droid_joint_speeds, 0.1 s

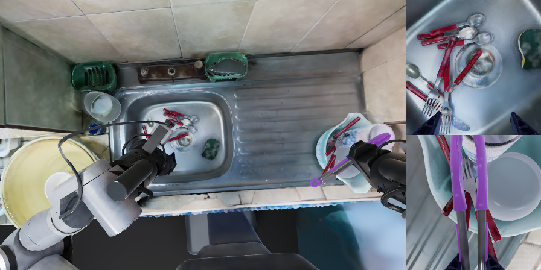R joints -75 -105 55 -139 -94 88 25, 261 -342 309, 15 -26 -95, -85 -53 1, 21. L joints -35 66 -16 -136 72 93 65, 330 188 252, 30 -23 -93, -62 -79 0, 61. Camera 331 70 871, 5 0 -100, -7 -100 0

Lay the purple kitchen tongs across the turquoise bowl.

[0.01, -0.71, -0.01, 0.02, -0.27, -0.21, -0.37, 1.00, 0.00, 0.00, 0.00, 0.00, 0.00, 0.00, 0.00, 0.42]
